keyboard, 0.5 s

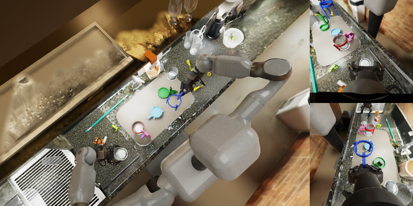R 178 1158 402, -34 87 -36, -73 -1 68, 12. L -226 1210 14, 49 87 7, 14 0 -99, 89. Camera 1272, 0 96 29, 100 0 0

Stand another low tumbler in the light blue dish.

R> x12 L> x51
